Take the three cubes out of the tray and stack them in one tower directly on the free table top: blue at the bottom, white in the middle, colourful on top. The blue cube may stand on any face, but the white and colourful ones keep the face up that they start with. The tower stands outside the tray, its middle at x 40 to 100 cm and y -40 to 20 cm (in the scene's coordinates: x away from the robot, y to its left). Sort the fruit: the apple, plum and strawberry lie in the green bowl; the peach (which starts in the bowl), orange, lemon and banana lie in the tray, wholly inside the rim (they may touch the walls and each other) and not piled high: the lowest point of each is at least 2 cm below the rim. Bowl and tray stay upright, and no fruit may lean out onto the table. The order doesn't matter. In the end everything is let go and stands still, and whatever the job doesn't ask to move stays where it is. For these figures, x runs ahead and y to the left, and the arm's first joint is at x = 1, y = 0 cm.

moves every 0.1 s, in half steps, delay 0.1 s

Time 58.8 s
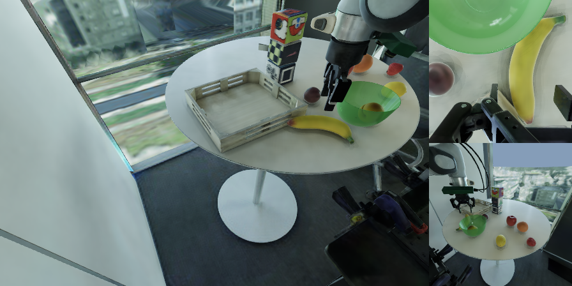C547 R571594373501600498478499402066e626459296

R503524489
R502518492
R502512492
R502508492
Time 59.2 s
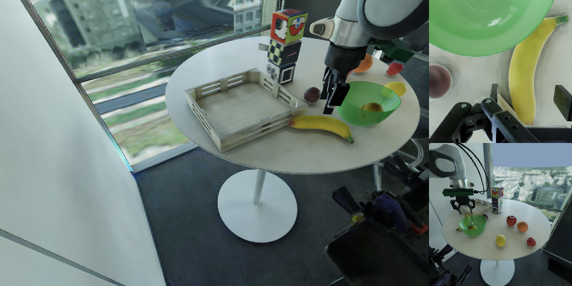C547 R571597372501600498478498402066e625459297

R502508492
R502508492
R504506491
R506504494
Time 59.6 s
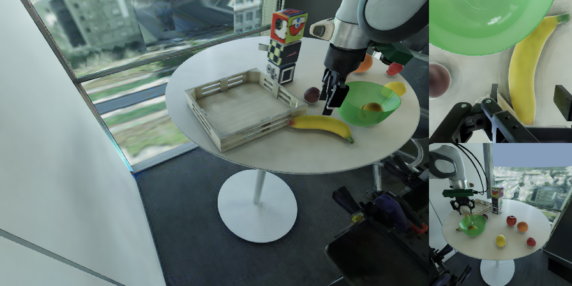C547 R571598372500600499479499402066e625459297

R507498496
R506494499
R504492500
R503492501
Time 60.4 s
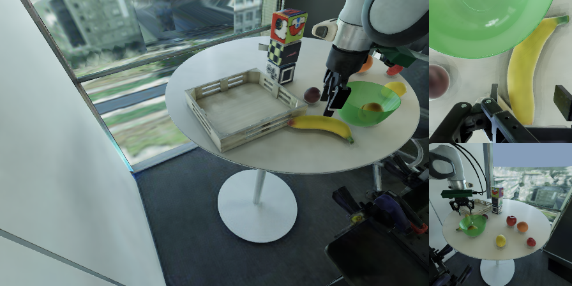C547 R572598371499600501479500402066e626459296

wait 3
R497522502
R491542505497498499500
R492558507
R489566509
R490564510
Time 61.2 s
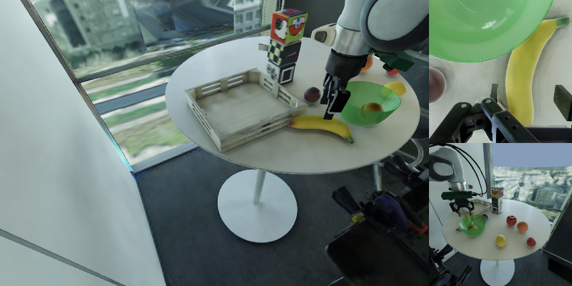C547 R572602371500600500479500402066e624460298

R490556510
R491546512
R491538512
R491532512
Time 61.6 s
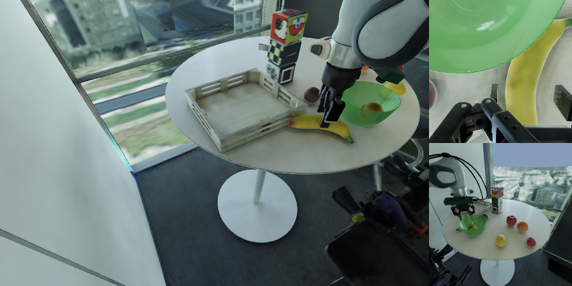C547 R572608370501600499479499402066e621461302

R491530512
R492530511
R492532511
R492528511
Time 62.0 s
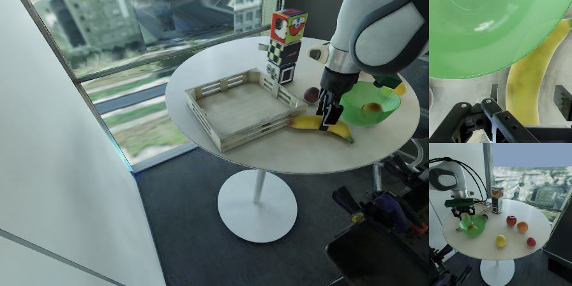C547 R572610370500600499479499402066e620462304

R492522511
R492516511
R492514511
R492512511
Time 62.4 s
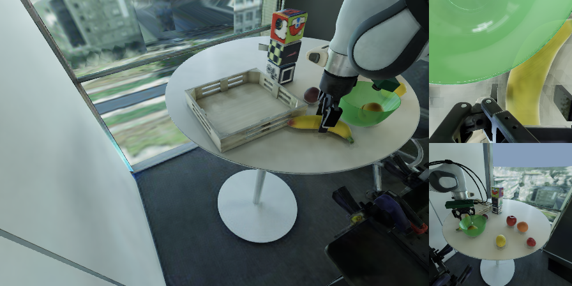C547 R572612370501600499479499402066e619463306

R492512511
R492512511
R493508508
R495506507
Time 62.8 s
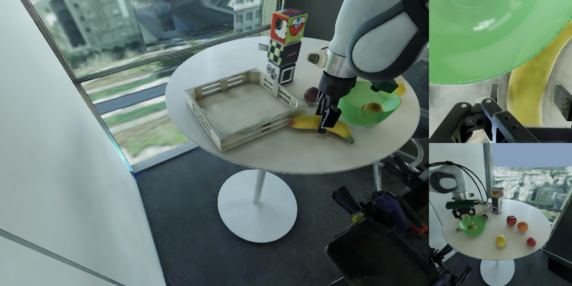C547 R571613371500600500479500402066e619463306

R496502505
hold
hold
hold
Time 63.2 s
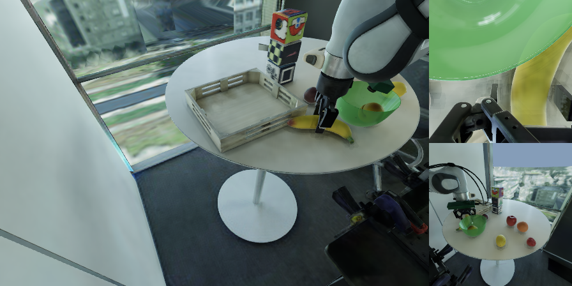C547 R571614372500600500479500402066e618464308

hold
hold
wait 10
R502498499500500500460
R502498499500498500460
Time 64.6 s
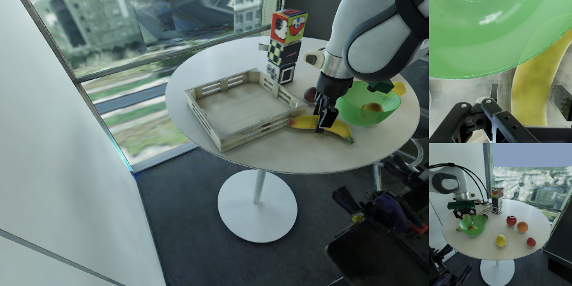C547 R571614372500600500480500402065e618464308

R502498499500500500460
R502498499500500500460
R502498499500500500460
R503498496500500500463
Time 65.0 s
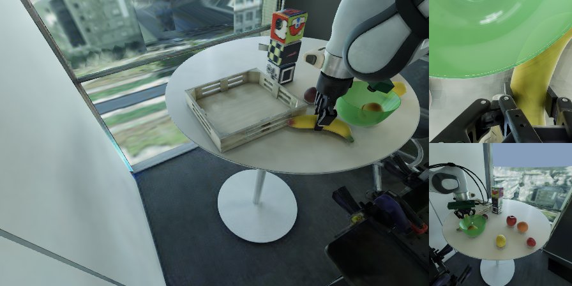C547 R571613372500600500480500402036e618464308

R503498496500500500465
R503498496500500500465
R502498499500500500465
hold
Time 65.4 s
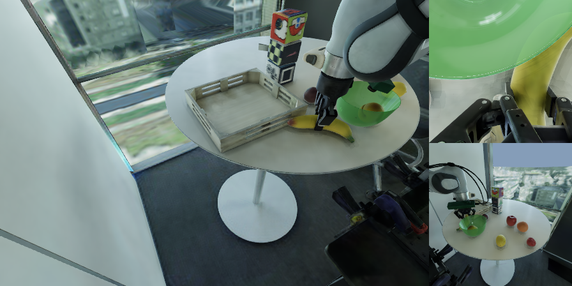C547 R571613372500600500480500402036e618464307

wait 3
R497474490
R495448482
R482406480500504500490
R470372480500510500490
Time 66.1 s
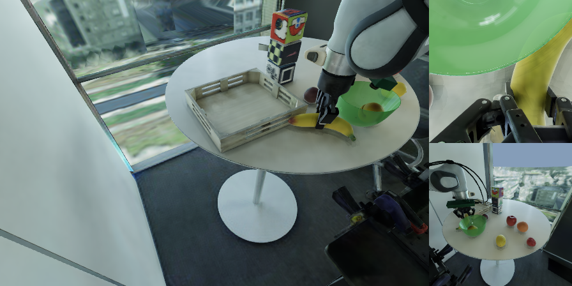C547 R571610371500600500480500402036e620463305

R446362505500520500490
R426366532500526500490
R419400556500528500490
R420436570499526498490
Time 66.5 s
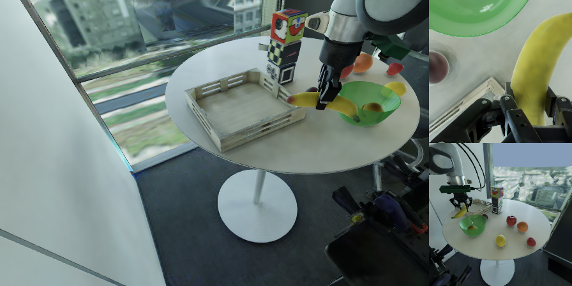C547 R565591372500600501474501403036e625459295

R422466578496524497490
R439492564496518497490
R430500564496518497490
R423500563495520496490
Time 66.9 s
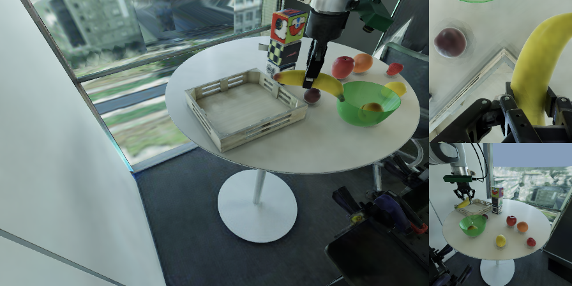C547 R557581380498600501465500406036e624459297

R412494567497522495490
R424496556497518495490
R418494550498518497490
R411494545498520497490
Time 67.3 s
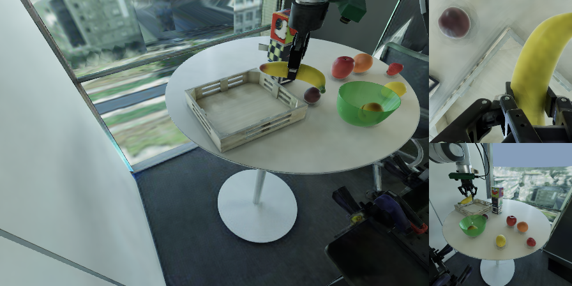C547 R548578387498600500458500409036e619462303

R402488546500522496490
R417494537499516494490
R412498531499518494490
R407500522497520495490
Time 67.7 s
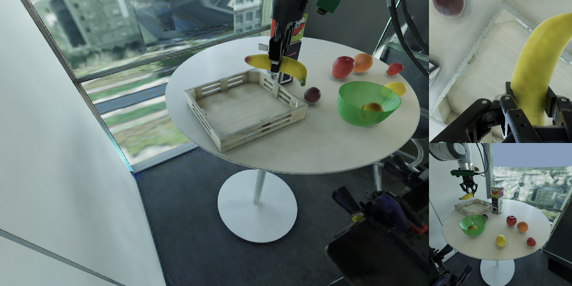C547 R538574390498600500451499413036e614465307

R396498519498522497490
R414504518500516496490
R416528517500518496490
R415550515500520496490
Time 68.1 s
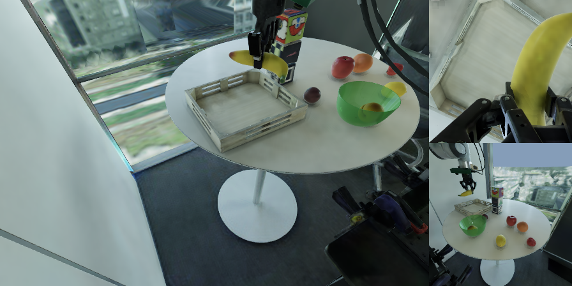C547 R526571391498600500445499416036e609468310

R414564514499522494490
R424586515499520494490
R435602515500518496490
R446612519501516497490
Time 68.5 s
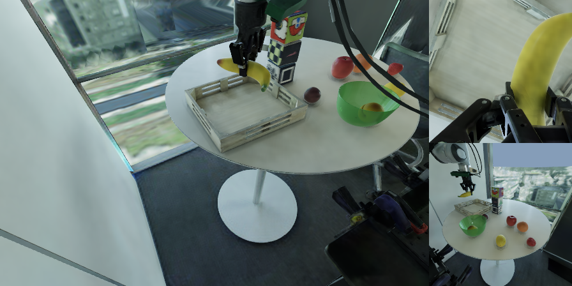C547 R517577390499600499439499421036e603473314

R457592522503514498490
R463594520503510498490
R468596520503508498490
R470600519504506500490
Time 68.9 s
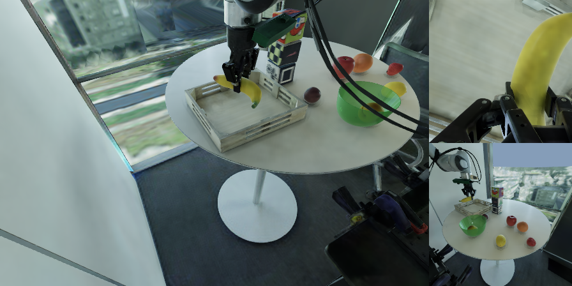C547 R514590390500600498436498423036e598478318

R474590519504506500490
R476584518504506500490
R479574516503506498490
R479564516503504498490
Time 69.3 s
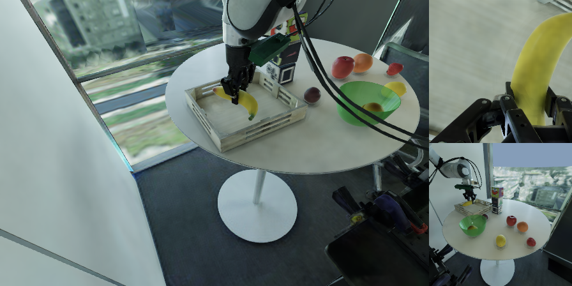C547 R513600390500600498435498424036e595482321

R480558518504504500490
R480552518506504499490
R482544517506504499490
R484542516504504500490
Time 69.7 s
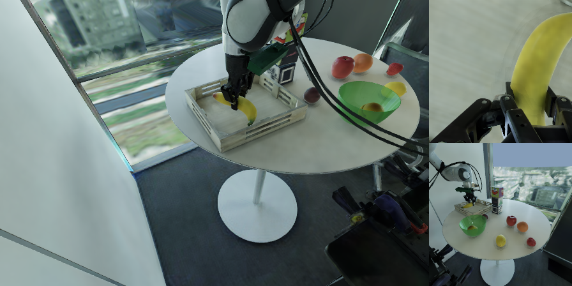C547 R512605390500600498436498424036e594485322

R483542514504506500490
R483544514504506500490
R484546513503506498490
R484542513503504498490
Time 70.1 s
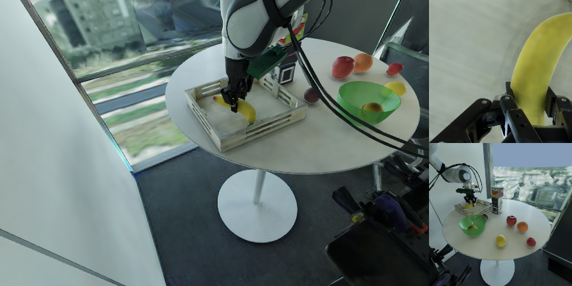C547 R512607390500600498435498424036e593486323

R484538516503504498490
R484532516504504500490
R484528516506504499490
R484526516506504499490
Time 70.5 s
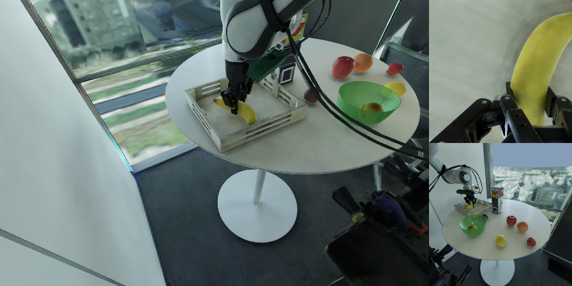C547 R512609390500600497435498424036e593487323

R484526513504504500490
R485524511
R489520509
R495510507
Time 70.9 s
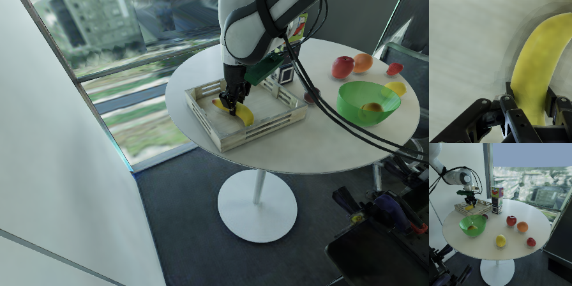C547 R510612392500600499434499425036e591488324

R497502504
hold
hold
R503500498
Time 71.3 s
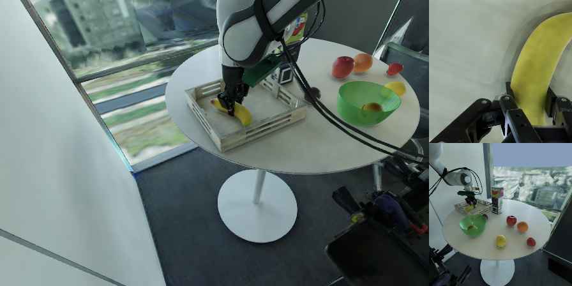C547 R510612392500600500434500425036e591490324

R503500498
R503500498
R503500498
R503500498
R503500498
R503500498
R503500498
R503500498
R503500498
R503500498
R503500498
R503500498
R503500498
R503500498499500498521
R503500498499500498521
R503500498499500498521
R501500497500500500514
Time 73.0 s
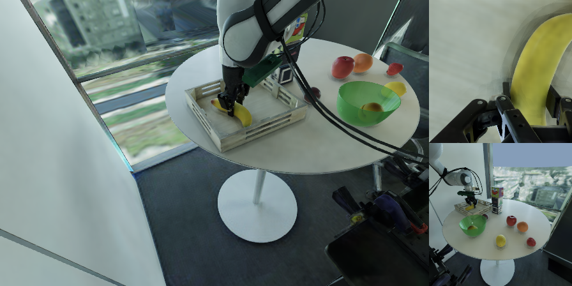C547 R510613392500600500434500425047e590490324

R499496498500500500505
R499496498
R499494498
R499494498
R499494498
R499494498
R499494498
R499494498
R499466498
R499436498
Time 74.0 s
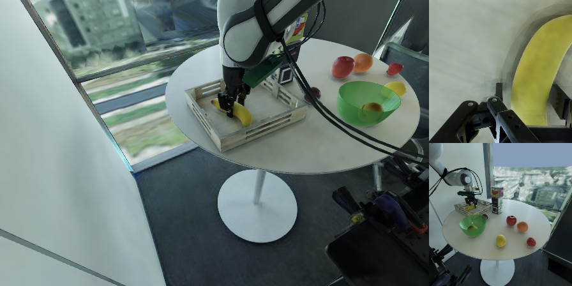C547 R510612392500600500434500425057e591489324

R530412501500496500500
R561396507
R588420510499492498500
R610448512497490499500
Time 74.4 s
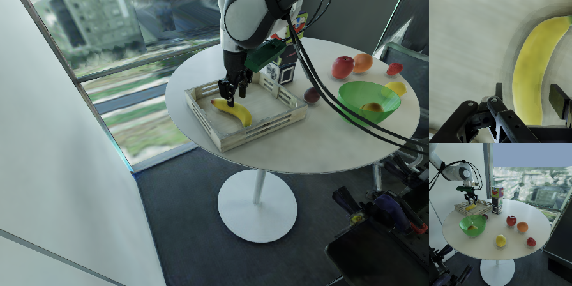C547 R514599394500600501434501425057e595483321

R617474508497490499500
R593492503498490501500
R588498501498490501532
R584500503500490504532
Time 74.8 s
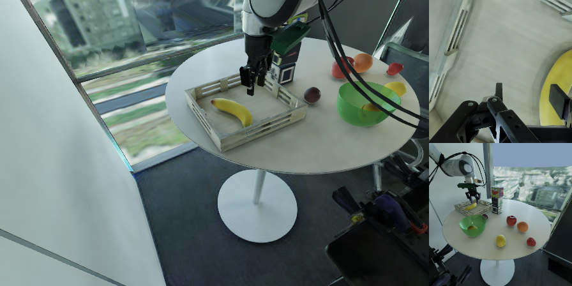C547 R528595396502600500437501423058e602477319

R590498509500490504529
R576498508501492506519
R578496512499492507510
R579496511499492507500
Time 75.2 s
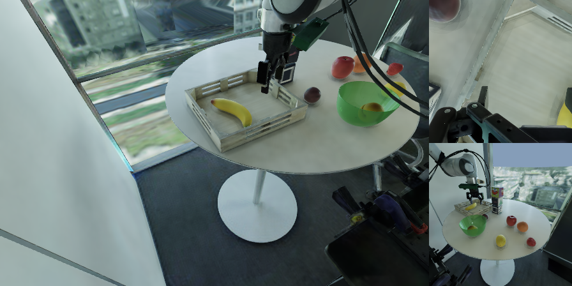C547 R540595398504600499439502421087e607473318

R587496513500490509500
R570498511500492509500
R572496515500492509500
R572496519502492508500
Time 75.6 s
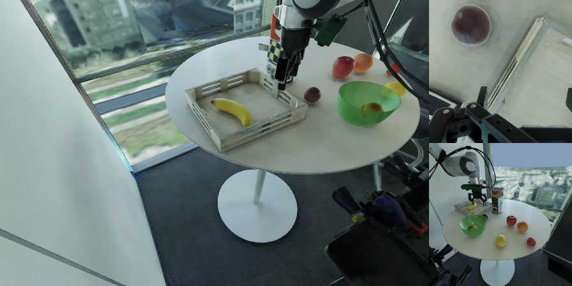C547 R554595401504600499442501418088e613470317

R581496526502492508500
R567496522502494508500
R567496527500492509500
R569496530500492509500
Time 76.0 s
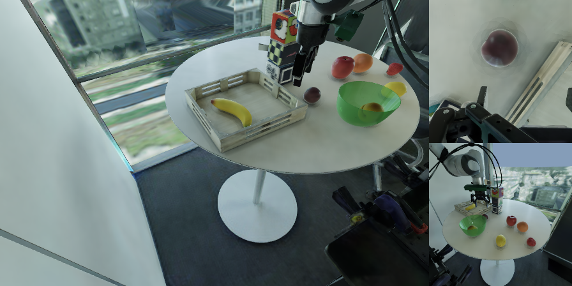C547 R565594404504600499444501417088e616468316

R575496536502492508500
R563498531502492508500
R562498534502492508500
R564498537502492508500
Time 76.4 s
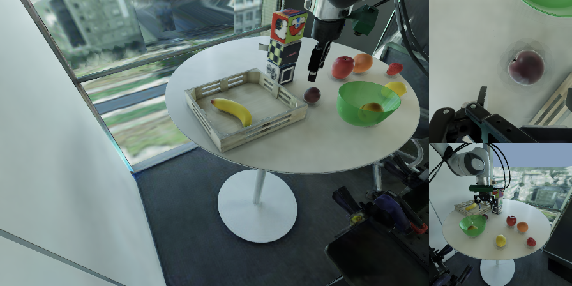C547 R576594408504600499447501415088e620468317

R572496542502492508500
R560496538502492508500
R560496542502492508500
R560496547502492508500
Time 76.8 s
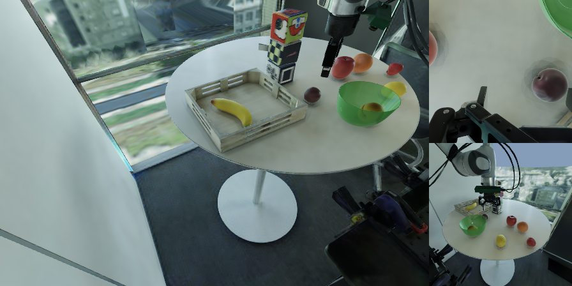C547 R587594413504600499449501414088e622468318

R567496554502492508500
R553496550502494508500
R556496556501492506500
R558500559501492506500
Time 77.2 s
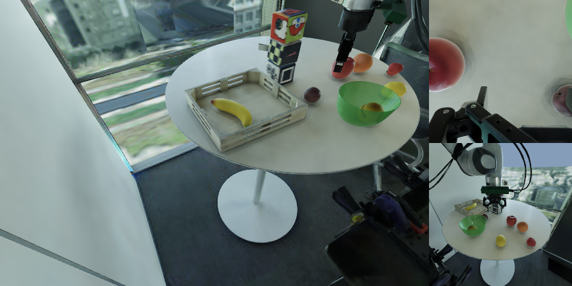C547 R598593418503600499452501412088e625468319

R565502567499490507500
R554506559498492505500
R556508563498492505500
R558510566498492505500
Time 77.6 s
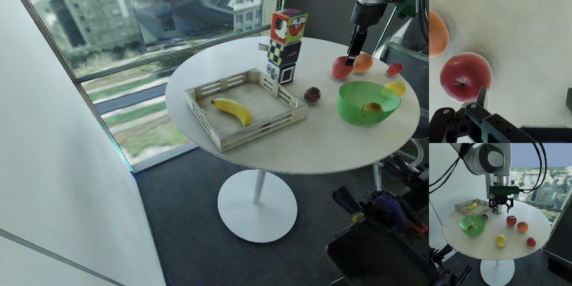C547 R610591425503600500455502411088e628469321

R563508572498492505500
R552508565498492505500
R554508568498492505500
R555510570498492505500
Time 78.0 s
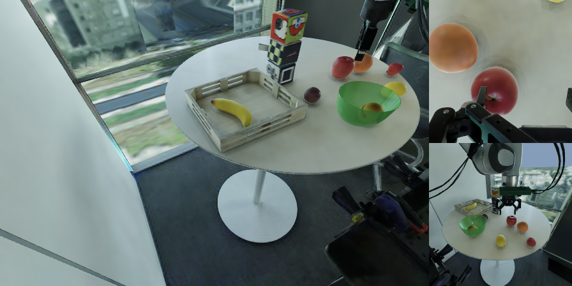C547 R618591431503600500457502410088e630471325

R559510573498492505500
R551510568499492507500
R547510563499492507500
R537510557499494507500
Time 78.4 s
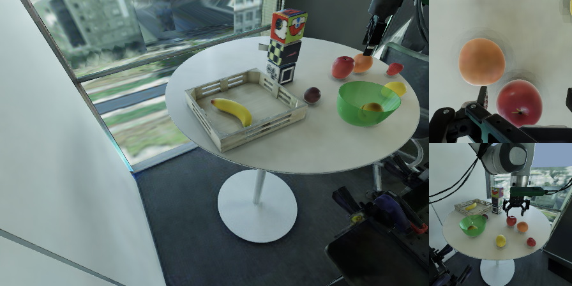C547 R628590438503600500460502408088e632474329

R529510552498494505500
R525510548498494505500
R520512544498494505500
R511512537499496507500
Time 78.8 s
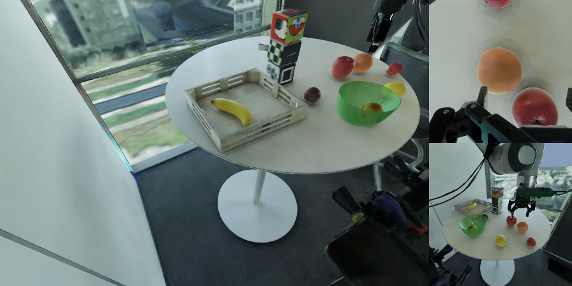C547 R633590442503600500461501408088e633476332

R510512534499496507500
R509512532499496507500
R511510533499496507500
R512510534501496506500
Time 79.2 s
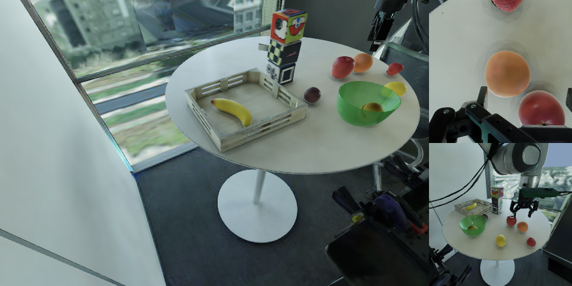C547 R635590444503600499462501407088e634478334

R511510533501496506500
R507512528499498507500
R502512524499498507500
R500512521499498507500
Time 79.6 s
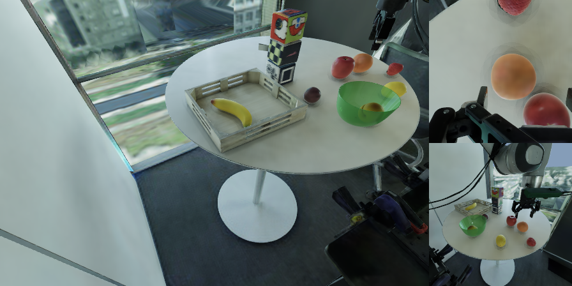C547 R637590446503600500462501407088e635479335

R498512522501496506500
R497510520501496506500
R501510518
R501508513
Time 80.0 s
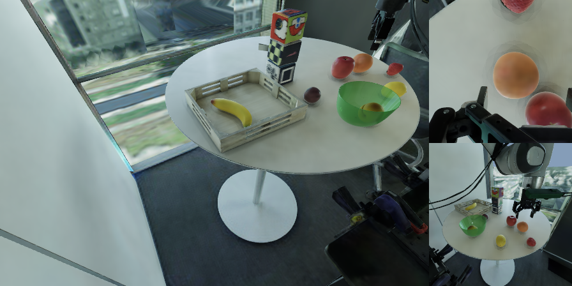C547 R637591447501600500463500407088e635480336

R499504507
hold
R497498499
R498496497
